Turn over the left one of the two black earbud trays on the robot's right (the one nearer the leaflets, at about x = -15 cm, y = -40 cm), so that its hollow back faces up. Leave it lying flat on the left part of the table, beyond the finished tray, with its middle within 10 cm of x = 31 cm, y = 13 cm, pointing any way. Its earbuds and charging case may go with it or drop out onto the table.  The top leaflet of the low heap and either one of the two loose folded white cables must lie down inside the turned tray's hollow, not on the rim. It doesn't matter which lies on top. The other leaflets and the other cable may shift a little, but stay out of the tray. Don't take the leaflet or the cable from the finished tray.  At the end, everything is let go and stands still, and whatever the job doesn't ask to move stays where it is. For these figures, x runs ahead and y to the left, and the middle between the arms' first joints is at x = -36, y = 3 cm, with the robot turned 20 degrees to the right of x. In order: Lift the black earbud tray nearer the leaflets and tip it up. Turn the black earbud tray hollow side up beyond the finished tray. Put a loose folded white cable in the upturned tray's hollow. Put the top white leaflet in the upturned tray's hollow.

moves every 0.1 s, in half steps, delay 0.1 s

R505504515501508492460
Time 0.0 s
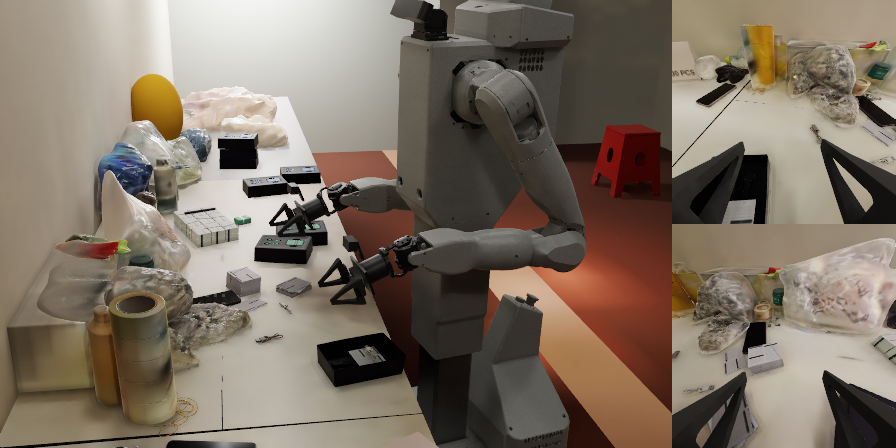C520 R458683747413535467465502594089e609672796 L496681635411534470468500595090e645673692

R511506529503514483460
R516510544504522475461 L501500504
R518508548501524473482e506500479
R517510552503526471500e501502482
R517512552505524471500
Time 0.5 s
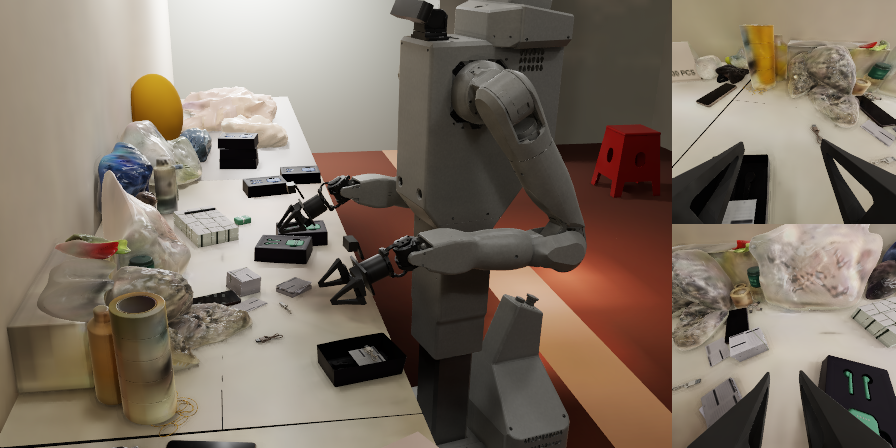C520 R461687757417553483483505598035e611671790 L496681635411534470468500595090e645673692

R515514552505526471500
R515516540501526471500e486510454
R514522534499526472500e464512541
R511526541503524473500
R507536541506516479500e457508591
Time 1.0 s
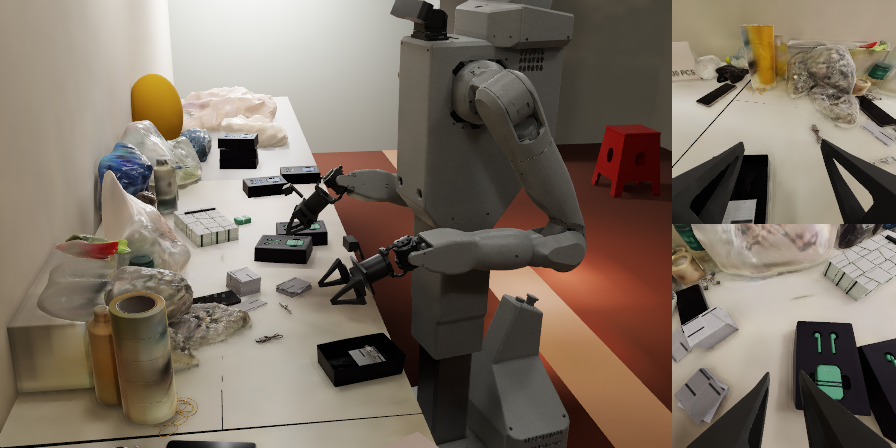C520 R466693770433574503509504599035e608673787 L496681635411534470468500595090e645673692

R506548535507512483500e474504551
R500538514503504493500
R499522496
R501514494
R499510494
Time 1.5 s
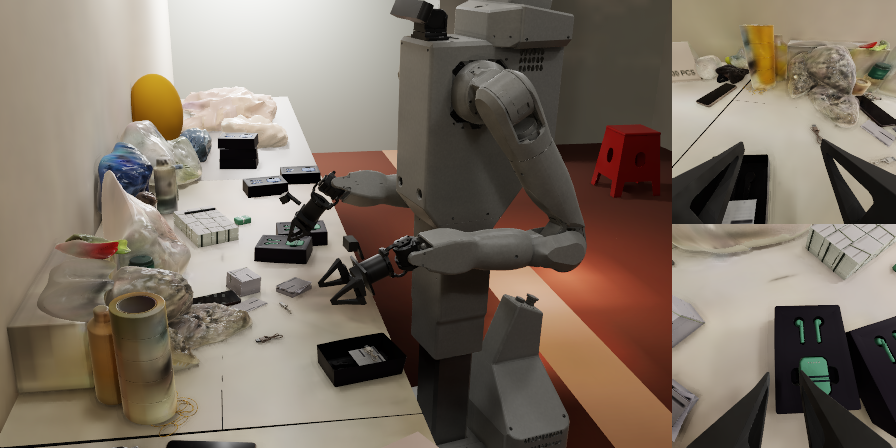C520 R467702776440579510516500599035e604674797 L496681635411534470468500595090e645673692

R499504496e493500517
Re495500517
hold
R498496500
R498496498
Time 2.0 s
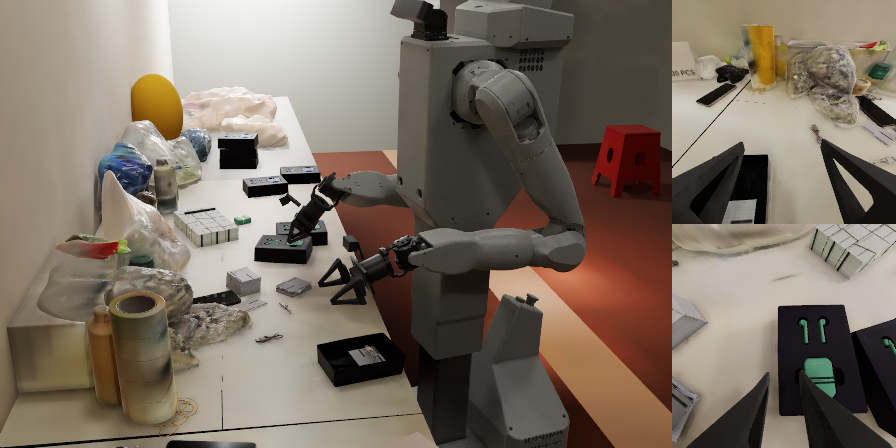C520 R467702775439579509515501599035e603673799 L496681635411534470468500595090e645673692

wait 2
R502504502
R506510501
R506510499
R504514499
R502514500
R500510500
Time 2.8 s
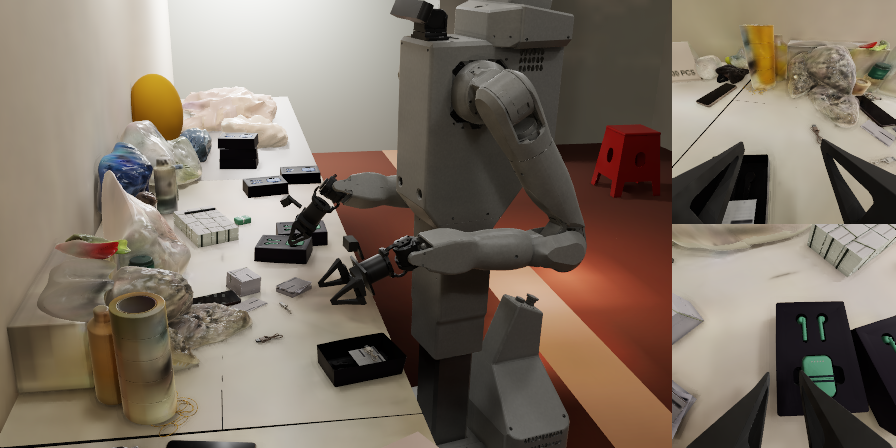C520 R467704776439579510516500599035e604673800 L496681635411534470468500595090e645673692

R502512500
R500514498
R500512498
R500512498
R500512498
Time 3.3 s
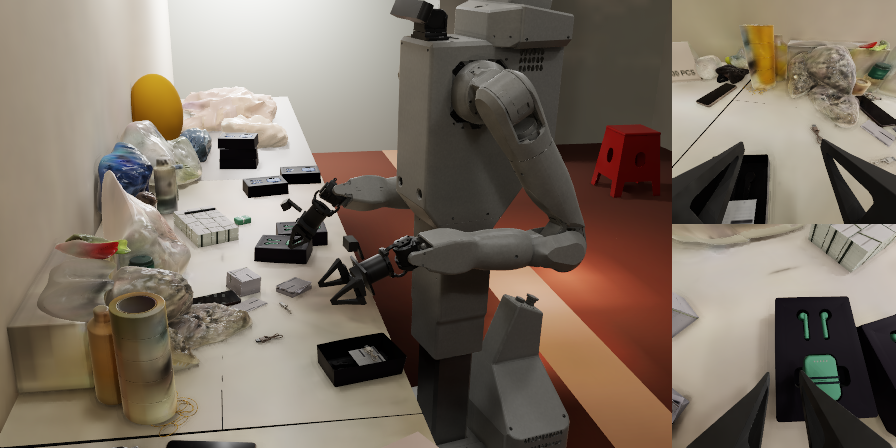C520 R467707776439579510516500599035e604673801 L496681635411534470468500595090e645673692

R502514498
R502514500e496498515
R500512500e495498515
R500514500
R500514498
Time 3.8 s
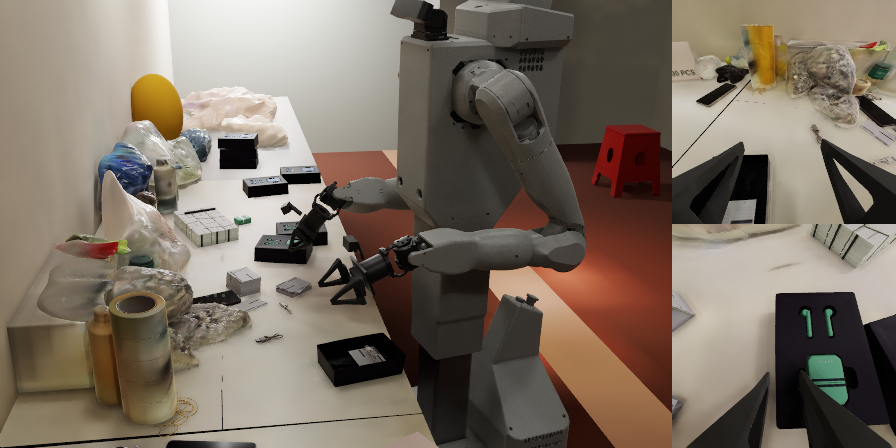C520 R467710776439579510516500599035e604673803 L496681635411534470468500595090e645673692

R502514498
R502510498
R502510498
R504508497
R504508497
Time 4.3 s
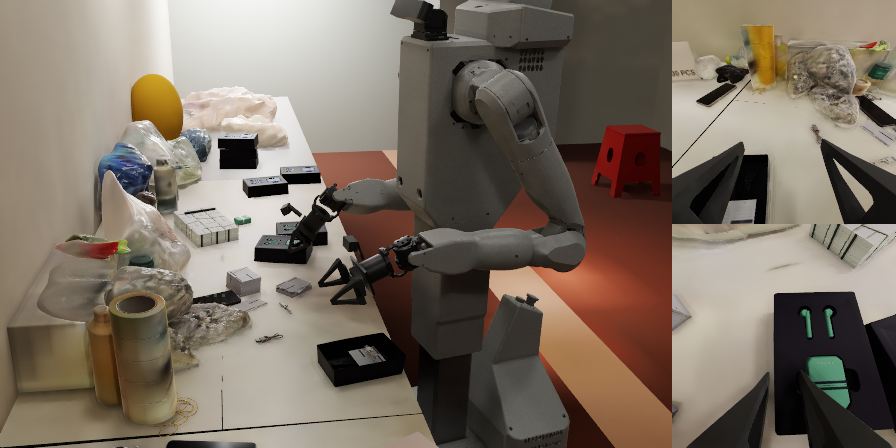C520 R467711776438578510516500599035e604673803 L496681635411534470468500595090e645673692

R504508497
R504508497
R500500500500500500500
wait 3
R500500500500500500465
R500500500500500500465
R502502498500500500477
R502502498500500500477
R502502500500500500477
R503476493500494500490 L501500506510502500460
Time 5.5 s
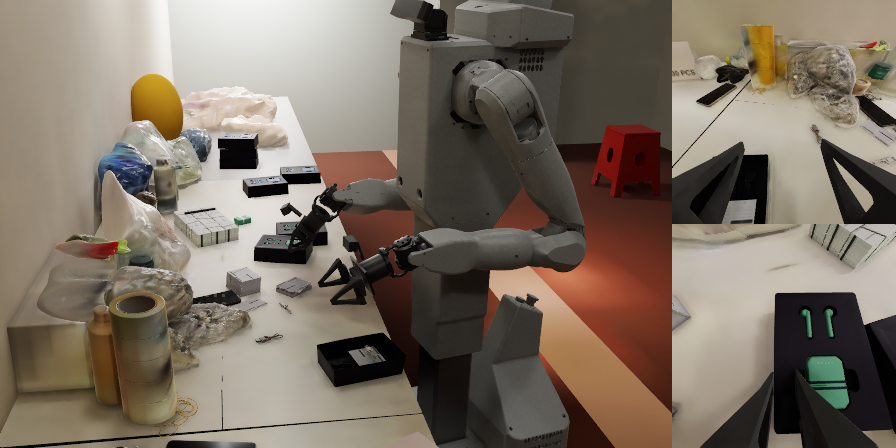C520 R467710776438578511516500599024e604672804 L496681635411534470468500595090e645673692

R502450487500488500490 L502500512520506501460
R506426464496482499490 L501494516529510503468
R503406449492484501490 L501492520535510504489
R505416434478480500490 L500494522537510504500
R504430428467478498490e460498562 L498494523535510502500e491504495
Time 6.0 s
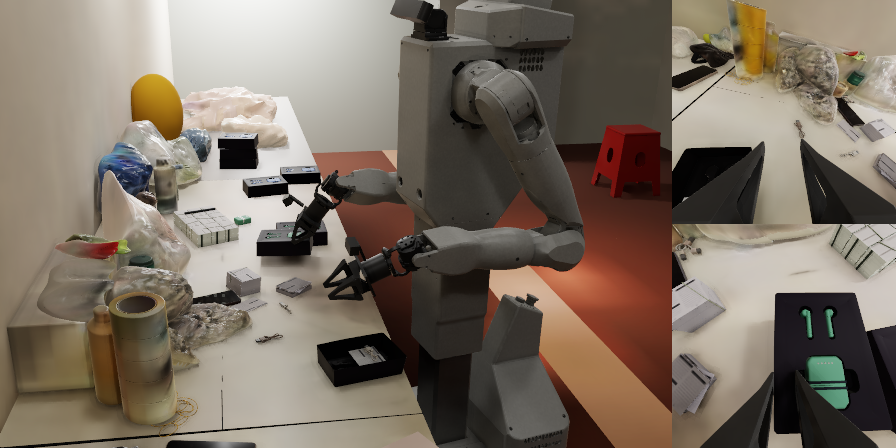C520 R470699767441581498504506600024e603672805 L497681639409539485475477594042e644673693

R505444436469484497490 L498492521535510502500e494504487
R502450443471492497490 L499492518535510504500
R506454428464496494490e482510489 L498492514535510504500
R510456417462496494490e483508493 L496492521537510504500
R509462425465496496490 L494496523537510502500e496504474
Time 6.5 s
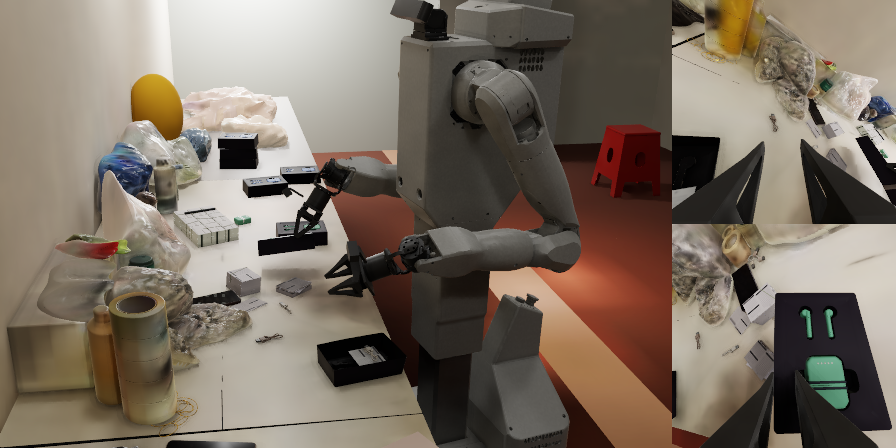C520 R474689748449579465494537593024e597673809 L497679645408538507484447583042e642674693

R508466430465496496490 L494494521537510504500e503504461
R511468421462496494490e484504503 L499498516533512500500
R510470419462498494490e476502516 L498500511533510500500
R509474425467494496490 L491494520537510504500e490506479
R506480432469496495490 L488494524539510503500e496504468
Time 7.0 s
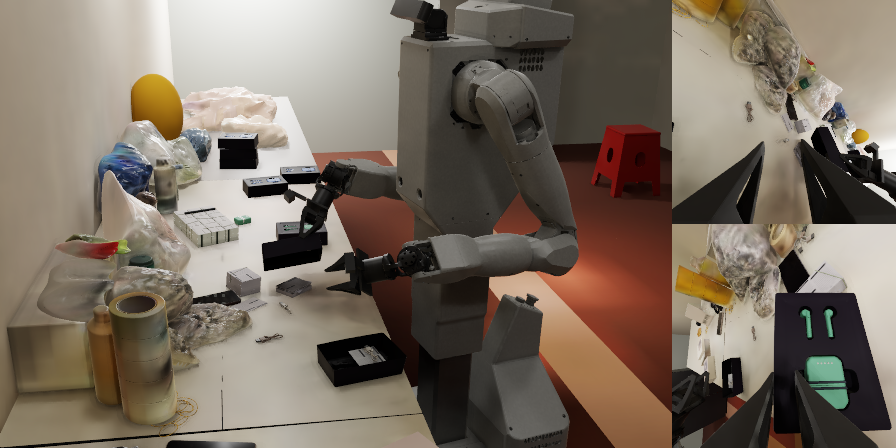C520 R478682725457565437493567574024e595674809 L496677652408527530494418557042e639675689

R511478421463498496490e482502511 L493500516535512500500
R516478416461496495490e476500525 L492500510533510500500
R514484427467494496490 L486494515535510504500e496504464
R507486434467496498490 L487496520537510504500e506500444
R511484421463498496490e493506481 L490504514535512500500
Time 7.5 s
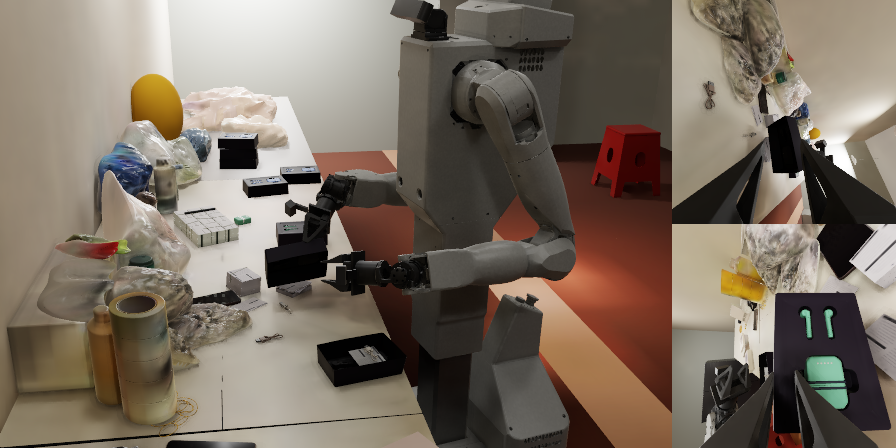C520 R482680707462545419495586550024e592675809 L494675657412513545501405530042e637676684

R520486417462496494490e493506481 L490504504532510498500
R515490424465496496490 L484498511535510502500e496500444
R510492427465496498490 L482498515535512502500e498498440
R511492433469498497490 L489504504526510499500
R514492441473498499490 L487502496522506500500
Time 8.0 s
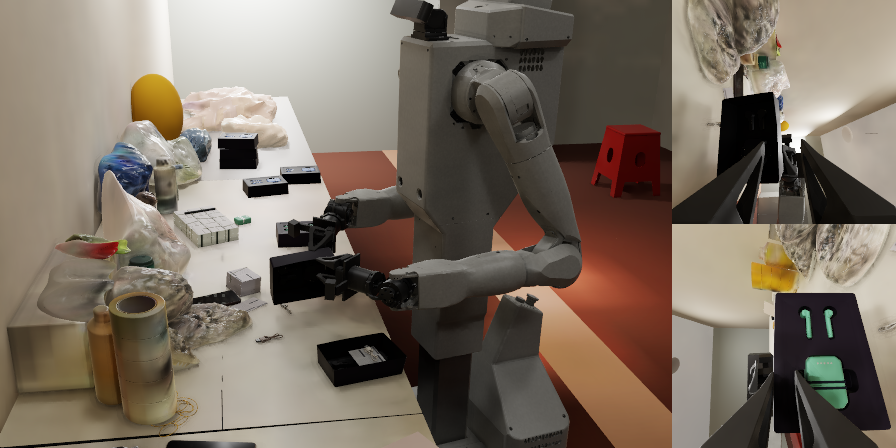C520 R489679685469516406499599517024e592676802 L491675660417495555503400496042e637676672

R503494471486502500490 L490500504513504502500e500496464
R495492493 L495500505e506494466
R490488504 L501504494
R490488504 L500500490
R492488501
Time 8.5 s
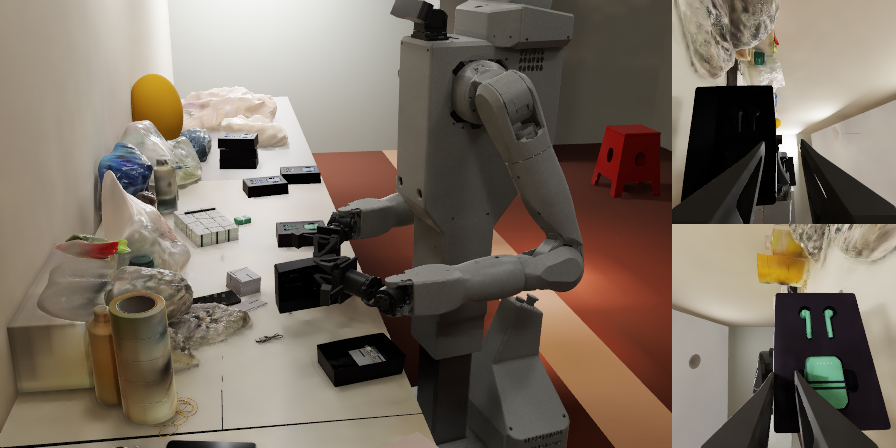C520 R490679680469510405500599511024e593677798 L490675661418491557504401491042e636676666

R494490501
R496496501
hold
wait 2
L495504517
L491506530
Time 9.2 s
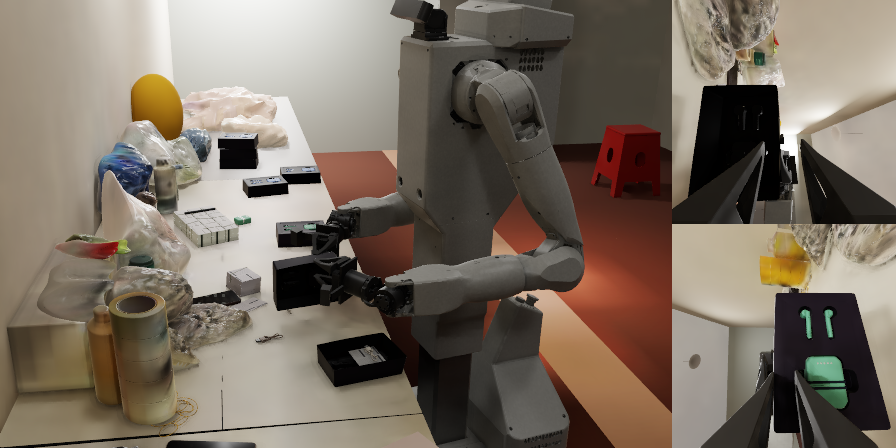C520 R490678681468510406499599511024e593677798 L490675661418491557504401491042e637676665

L490506536e510492466
L493502517e516486438
L497502509e515484432
L494498499
L494494511496500503500
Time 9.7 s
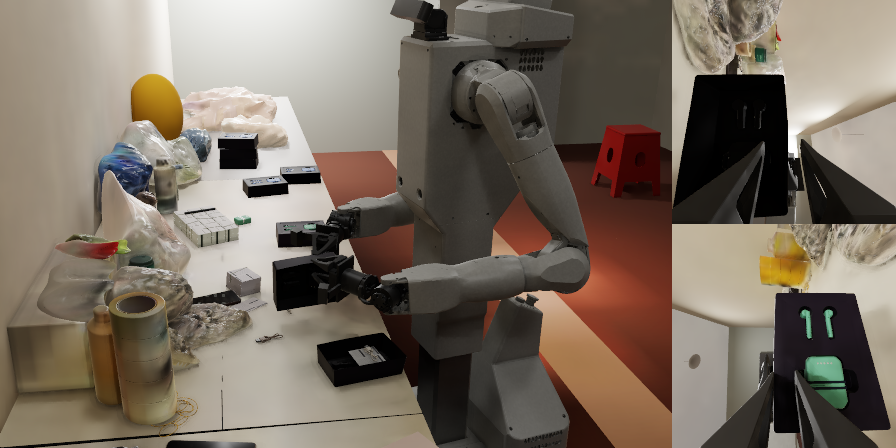C520 R490678681468510406499599511024e593677798 L488677667418492556504401491042e639674659

L493496519e504488455
L495498515e506484440
L497498509e502484441
L493494497
L494492503498500502460
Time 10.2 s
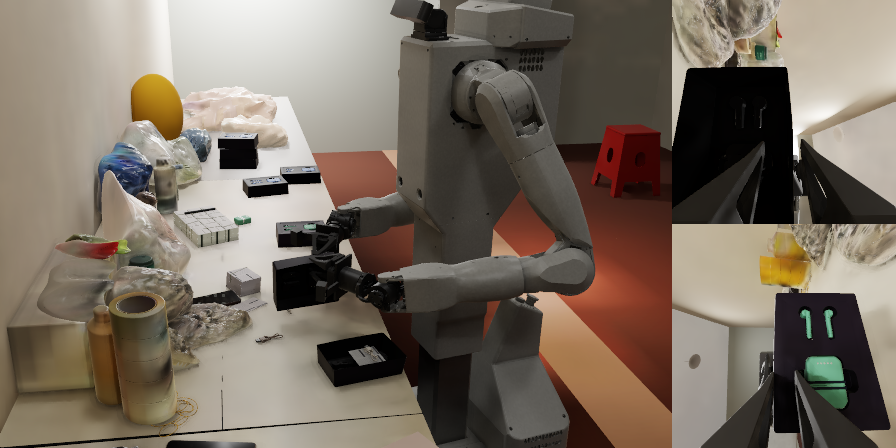C520 R490678681468510406499599511024e593677798 L486678670418492556504400491042e639672652

L499494508500502502460e498498490
L500496502500500502474e500496488
L500500498500500500494
hold
hold
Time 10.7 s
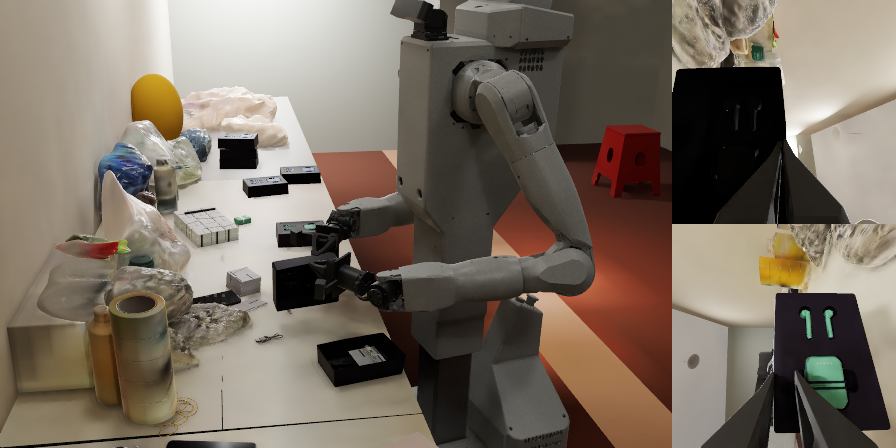C520 R489679681468510406499599511024e593677798 L486677672418490556505401490003e639672650

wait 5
R500498500500500500514
R500498500500500500512
R502500500500500500511
R500504500
R500504500
R500504502
R502504500
R500500524
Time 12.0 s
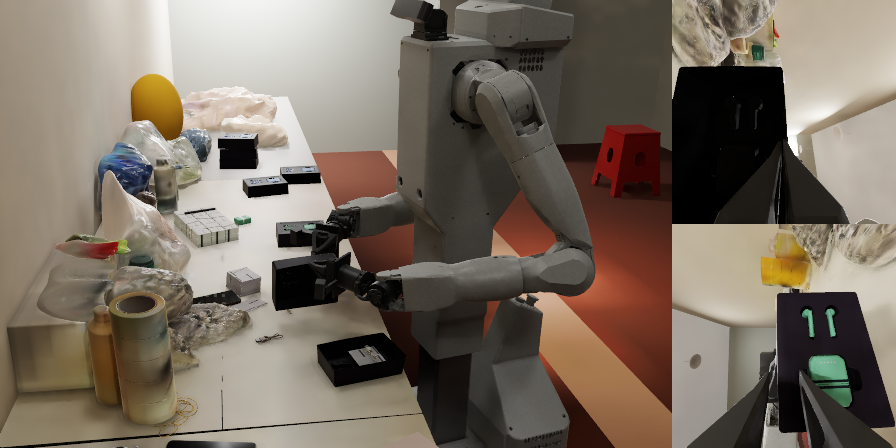C520 R489678681468509406499599510035e593677800 L486677672418490556505401491003e638671649

R499498551
R498498557512496510500 L488496490491500497498e490492463
R502504546523490518500 L475492476485502496498e478488443
R499506539530488521500 L467488461473504495498
R492502538531488525500e446490574 L461480452466502494498
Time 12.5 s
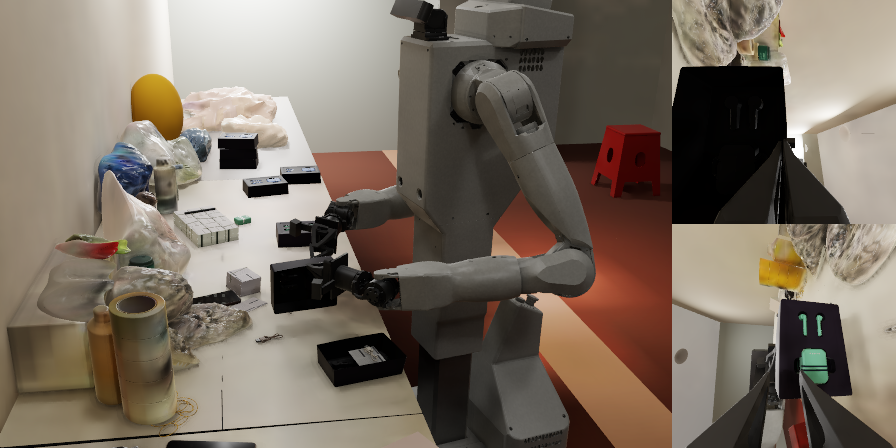C520 R489678691470516406491598520035e591675808 L484678670418498558502400498003e636670643

R490504538531488525500e439486580 L464484458462502492498
R487510543533488527500 L467484461462504494498e463476427
R487512541531488527540 L468490459462504492498e462470423
R490512536531488525540 L470490455462504492498
R490514536530488523535e435472570 L471488450462504494498
